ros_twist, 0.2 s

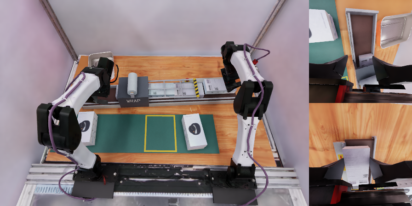R 473 -343 81, 4 -47 -88, -100 -9 0, 79. L 362 312 127, 28 47 -84, 95 1 32, 86. Camera -111 20 855, 50 4 -86, 5 -100 -2

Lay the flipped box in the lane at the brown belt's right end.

right_twist: {linear: {x: -0.005, y: -0.001, z: -0.001}, angular: {x: 0.01, y: 0.02, z: 0.01}}
right_gripper: {position: 0.067}
left_twist: {linear: {x: 0.040, y: 0.039, z: -0.029}, angular: {x: 0.09, y: 0.08, z: 0.14}}
left_gripper: {position: 0.086}
